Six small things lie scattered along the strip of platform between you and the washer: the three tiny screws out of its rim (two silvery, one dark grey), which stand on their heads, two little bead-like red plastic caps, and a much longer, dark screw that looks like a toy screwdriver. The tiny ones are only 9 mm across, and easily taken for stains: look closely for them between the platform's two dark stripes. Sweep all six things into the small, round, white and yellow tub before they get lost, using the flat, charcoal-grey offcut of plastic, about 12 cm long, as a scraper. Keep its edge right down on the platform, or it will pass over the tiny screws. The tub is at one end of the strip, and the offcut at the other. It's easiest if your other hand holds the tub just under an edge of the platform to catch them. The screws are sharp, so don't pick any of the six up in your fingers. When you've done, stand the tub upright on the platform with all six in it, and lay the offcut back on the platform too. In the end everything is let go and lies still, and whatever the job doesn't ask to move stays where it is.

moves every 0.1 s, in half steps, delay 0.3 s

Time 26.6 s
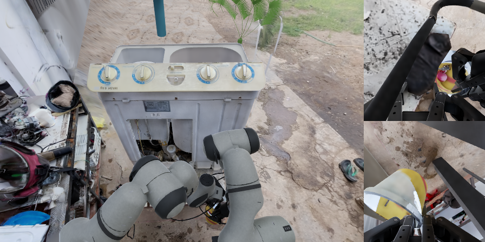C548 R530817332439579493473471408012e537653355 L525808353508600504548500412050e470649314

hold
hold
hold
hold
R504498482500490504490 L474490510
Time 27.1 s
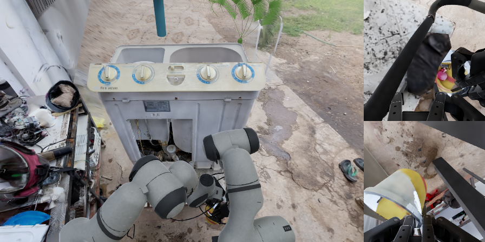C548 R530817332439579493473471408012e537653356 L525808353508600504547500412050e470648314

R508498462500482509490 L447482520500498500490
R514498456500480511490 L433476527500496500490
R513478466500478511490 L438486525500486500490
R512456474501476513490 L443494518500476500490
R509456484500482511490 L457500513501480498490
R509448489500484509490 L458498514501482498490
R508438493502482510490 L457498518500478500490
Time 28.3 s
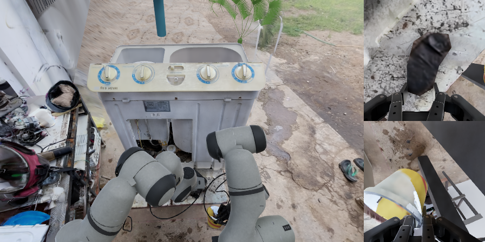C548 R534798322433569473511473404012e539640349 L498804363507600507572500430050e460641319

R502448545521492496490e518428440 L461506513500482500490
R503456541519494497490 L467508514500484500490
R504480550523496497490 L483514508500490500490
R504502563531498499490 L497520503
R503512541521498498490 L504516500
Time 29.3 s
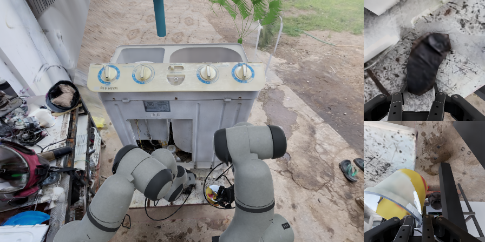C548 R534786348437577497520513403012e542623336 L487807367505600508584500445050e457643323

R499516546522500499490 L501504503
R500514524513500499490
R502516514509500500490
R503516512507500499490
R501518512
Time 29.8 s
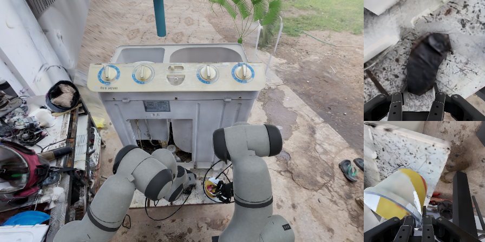C548 R535790357437577508521527406012e542627340 L486808367505600508584500446050e457644323

R501516507504500500490
R500512509
R500508504
R501510503
R501512503
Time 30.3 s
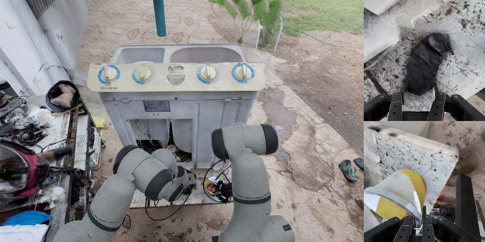C548 R535794359438577511521531407012e541630343 L487808368505600508584500446050e457644323

R502512501
R502506501502500501533 L500500500500500500525
R502502501502500501533 L500500500500500500525
R500502500500500500531 L500500500500500500525
R500502500500500500522 L500500500500500500518
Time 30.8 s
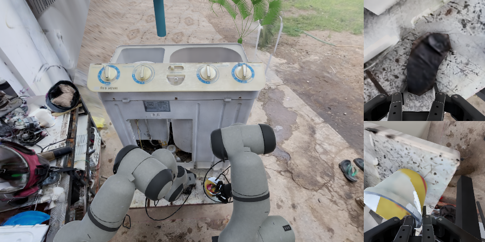C548 R535796360437577512521531407013e541633345 L487808368505600508584500446050e457644323

R500500500500500500513 L500500500500500500508
hold
hold
hold
hold
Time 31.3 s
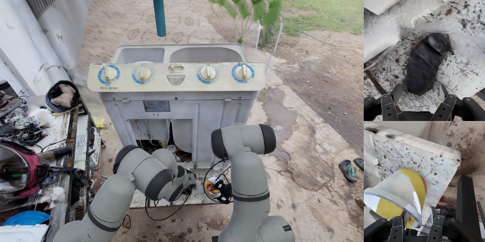C548 R535797360437577512521531407045e542632344 L487808368505600508584500446075e457643323

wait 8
R500458500503504488500 L491464500
R502414501504508476500 L480430500
R484386502508510468500 L471404496
R469396501508510468500 L468408492
R466422502506512468500 L473420492
R462426507506512468500 L474420495
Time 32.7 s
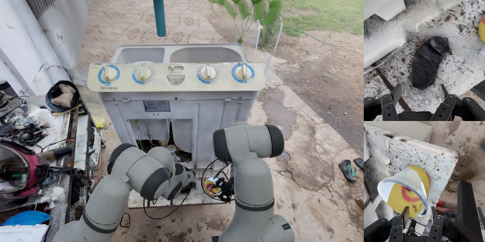C548 R535782361449584518522532408045e541619330 L484796368505600508584500446075e453635319

R457424507506512468500 L473416497
R458424505506512468500 L471414496
R475458502504508482500 L481452494
R490492502 L492488494
R509512500 L501510498
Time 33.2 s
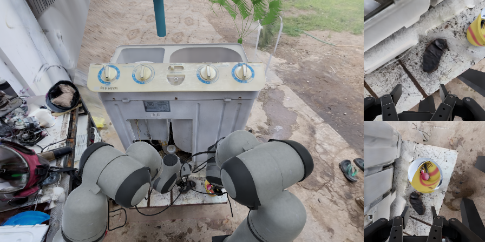C548 R527763362476594526522532408045e541604303 L478777368505599508584500446075e443620310

R504506502 L502504501
R494500499
R496502498 L497498497
hold
hold
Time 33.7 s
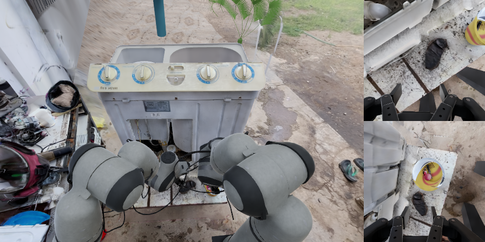C548 R525759363482594528522532408045e540603299 L477773367505600508584500446075e440616307

hold
hold
hold
hold
hold
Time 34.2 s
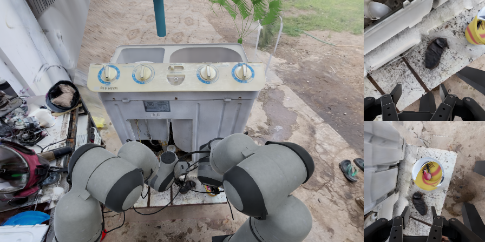C548 R525760362482594528521532408045e540603299 L477773367505600508584500446075e440616306

hold
hold
hold
hold
hold
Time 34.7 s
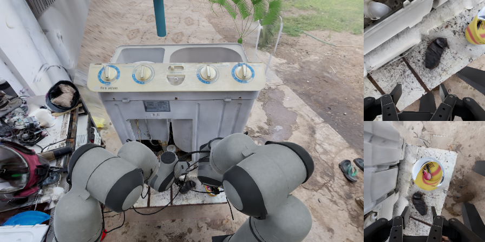C548 R525760363482594528521532408045e540603299 L477773367505600508584500446075e440615306

hold
hold
hold
hold
hold
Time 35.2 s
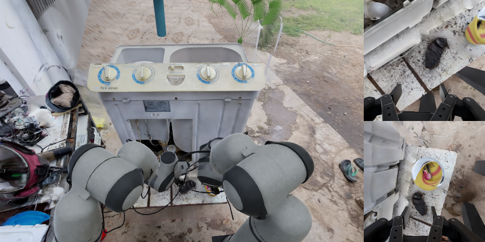C548 R525760363482594528521532408045e540603299 L477773367505600508584500446075e440615306

done
